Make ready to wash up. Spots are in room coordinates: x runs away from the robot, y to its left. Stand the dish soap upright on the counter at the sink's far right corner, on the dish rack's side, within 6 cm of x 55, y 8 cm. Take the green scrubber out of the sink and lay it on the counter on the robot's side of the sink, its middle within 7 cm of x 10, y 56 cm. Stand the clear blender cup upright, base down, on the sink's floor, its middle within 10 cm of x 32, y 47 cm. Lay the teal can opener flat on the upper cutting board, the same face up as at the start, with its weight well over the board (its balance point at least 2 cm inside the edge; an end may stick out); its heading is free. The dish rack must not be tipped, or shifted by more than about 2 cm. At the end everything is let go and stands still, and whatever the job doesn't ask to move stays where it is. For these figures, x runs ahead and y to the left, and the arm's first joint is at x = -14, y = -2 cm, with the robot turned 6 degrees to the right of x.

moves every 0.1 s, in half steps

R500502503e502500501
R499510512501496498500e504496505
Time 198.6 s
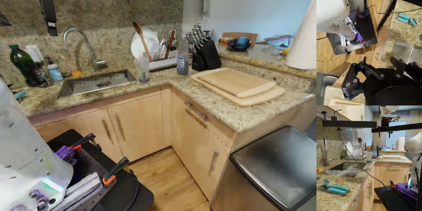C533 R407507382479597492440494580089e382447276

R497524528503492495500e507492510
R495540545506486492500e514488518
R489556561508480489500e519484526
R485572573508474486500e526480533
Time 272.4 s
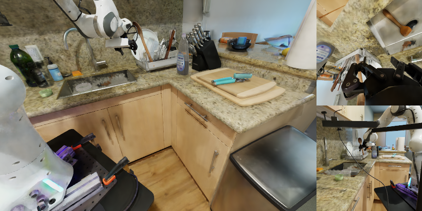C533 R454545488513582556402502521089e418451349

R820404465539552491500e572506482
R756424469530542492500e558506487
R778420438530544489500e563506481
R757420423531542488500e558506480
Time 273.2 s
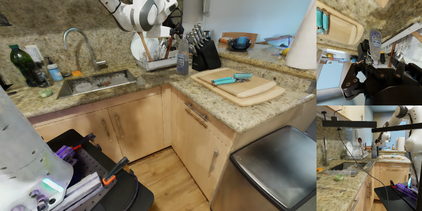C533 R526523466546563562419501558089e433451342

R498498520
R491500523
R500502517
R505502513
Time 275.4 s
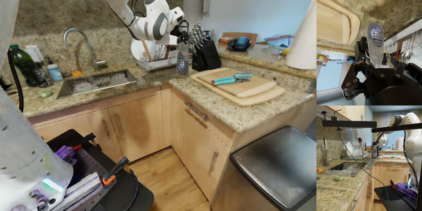C533 R537534484545561565419499558089e444467356

R536522563
R529516553
R526514546
R521514540
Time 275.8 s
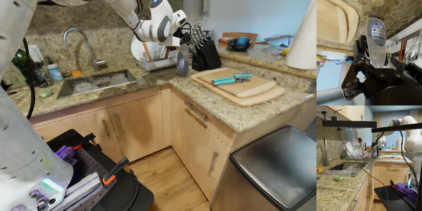C533 R541536491545561565419499558089e447474360

R519512536
R513510529
R510510527
R510510524
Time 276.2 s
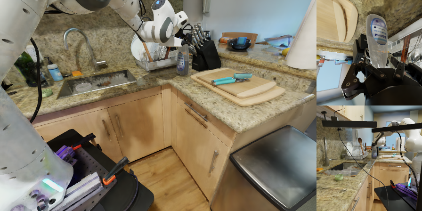C533 R544537494545561565419499558089e449479363

R510510524
R510510524
R505508521
R501508516496500499484
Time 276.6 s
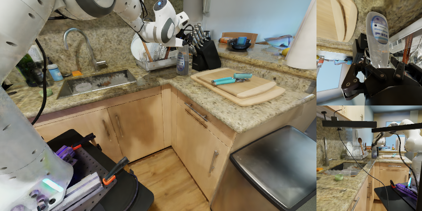C533 R545538496546561565419499558087e450482364

R499506512496500499484
R496504509496500499487
R497504508
R497504505
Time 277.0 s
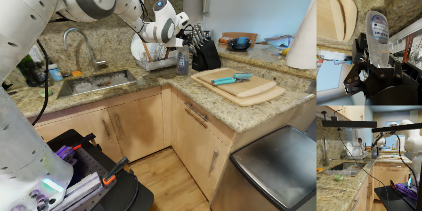C533 R546538497546561565419500558073e450483365

R497504505
R498502503
R499502502
hold
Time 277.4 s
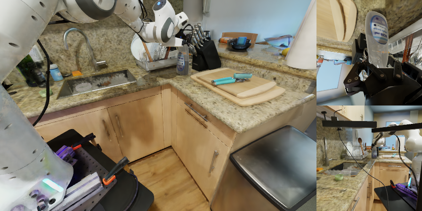C533 R545538497546562564418501558073e449483365

hold
hold
R498500499502500501460
R498500499502500501460
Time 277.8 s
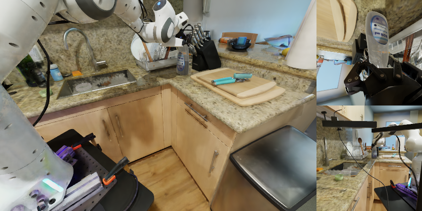C533 R545538497546562564419501558066e449483365

R498500499502500501460
R498500499502500501460
R498500499500500500460
R498500499500500500460
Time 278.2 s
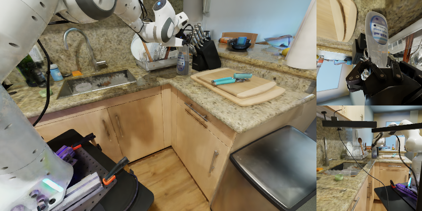C533 R545538497546562564419500558058e449483365

R498500499500500500460
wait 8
R485474494
R468446490
R442438481500496500490
R420432470500494500490
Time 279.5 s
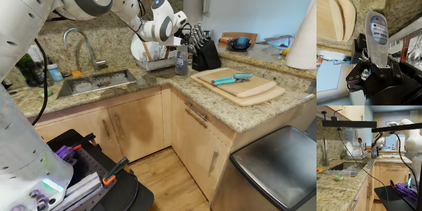C533 R542537497545562564418501557058e447480364

R409430462503494500490
R400444454503492500490
R394456449503490500490
R390468448500490500490
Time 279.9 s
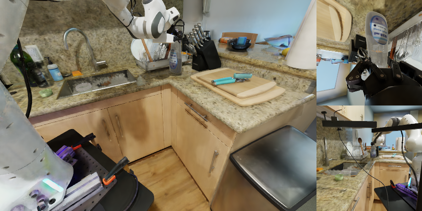C533 R529532494542562566416500554058e442469360

R417470458501492498490
R417470458500490497490
R413466460502490497490
R404466459502488497490
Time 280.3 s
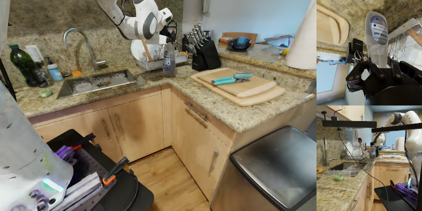C533 R518533489539563567414499552058e437462355

R424464468503490495490
R421462466502488494490
R417462465502488494490
R406462463502486494490
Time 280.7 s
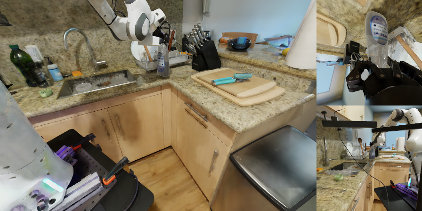C533 R507534485536564568413498549058e433456351

R425462471502488494490
R422460469503488492490
R420460467503488492490
R410460465503488492490
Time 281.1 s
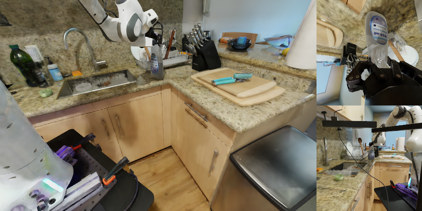C533 R496534481533564569411498545058e429452346

R428460473503488492490
R425466474503490492490
R433470474505490493490
R434474475505490493490
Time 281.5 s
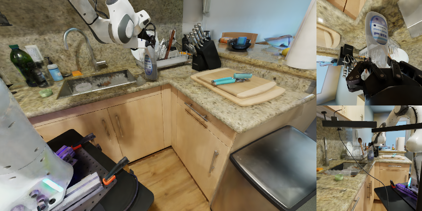C533 R485535477531564570409498541058e425449343

R445472480505492493490
R456476486505494493490
R465478490505494493490
R472480495505496493490
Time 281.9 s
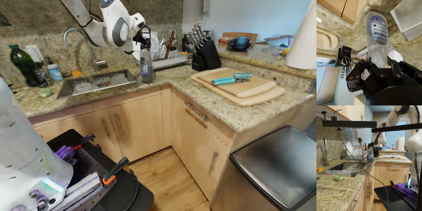C533 R479538474529564571408499540058e423447341

R480480498506496495490
R483478500505496493490
R483484500505496493490
R483490500503496495490
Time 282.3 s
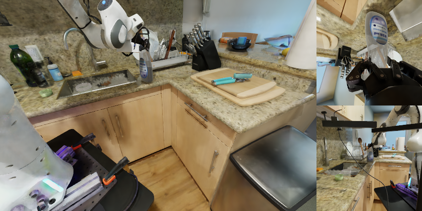C533 R478538474530563572408499540058e422447341

R483496500503496495490
R483498500
R484498501
R486498502
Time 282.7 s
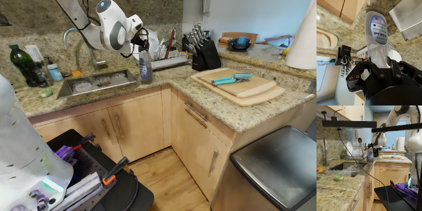C533 R477538473531561573408499540057e421447342

R486498502
R488498503
R489498502
R492498501
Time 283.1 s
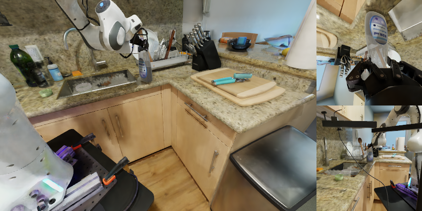C533 R476538474530561573408499539057e421447342

R494498501
hold
hold
hold
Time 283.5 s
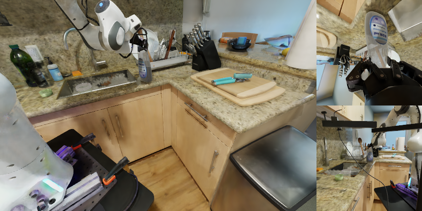C533 R475538474530561573407500538057e421447342

hold
hold
R501500498497500500532
R501500498497500500532
R501500498497500500532
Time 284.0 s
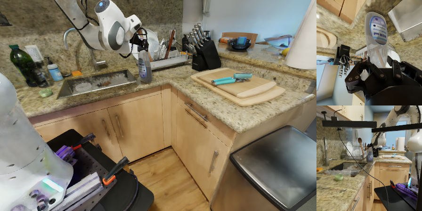C533 R475538474530562573407500538069e421447342

R503498500500500500524
R504496501500500500515
R504498501500500500506
R504498501
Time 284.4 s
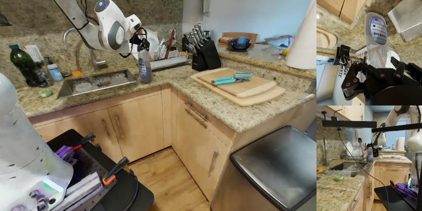C533 R475538474530562573407500538089e421447341

R504498501
R504498501
R504498501
hold
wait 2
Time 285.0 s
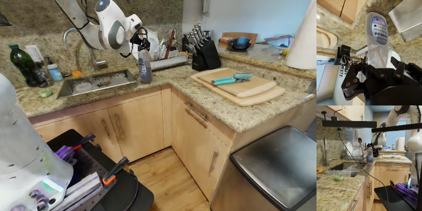C533 R476538473530562572408500538089e421446341

R488490479
R476480454
R470466429497500500500
R463460414
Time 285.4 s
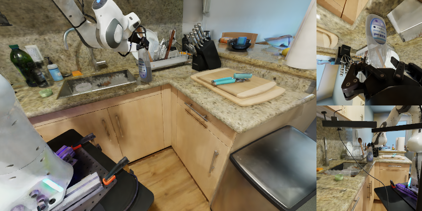C533 R474535469530562572407500538089e419445337

R462458412496500502500
R468470431
R471470430494502505500
R471468427493504507500
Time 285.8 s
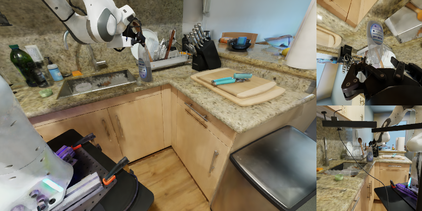C533 R470530460529564571407502537089e414440326

R473468434493504507500
R473468441495502507500
R476478458498502506500
R481490474
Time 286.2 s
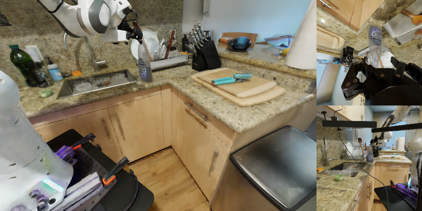C533 R468525453529567568407502537089e410438317

R488500486
R492504494
R491504499
R493502500
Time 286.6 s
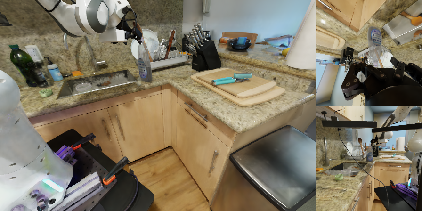C533 R467525452529567568407502537089e410438316

R494500501
R496500502
R497498500
hold
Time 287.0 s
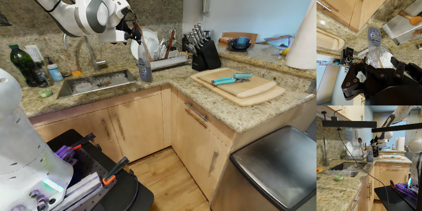C533 R466526452528568568407501538089e410438315

hold
hold
hold
hold
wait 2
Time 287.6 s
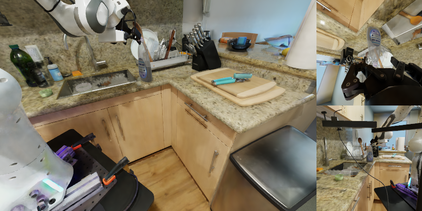C533 R466525452528567568408500538089e410438315

hold
hold
hold
hold
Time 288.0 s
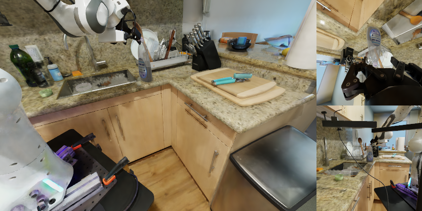C533 R466525452528567569408500538089e410438315

hold
hold
hold
hold
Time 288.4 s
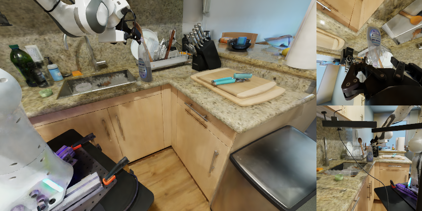C533 R466525452528567569408500538089e410438315

hold
hold
hold
hold
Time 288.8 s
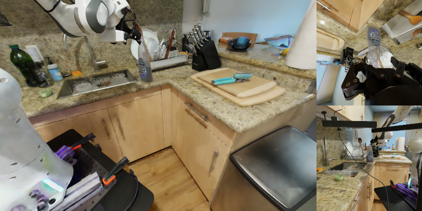C533 R466525452528567569408500538089e410438315

done
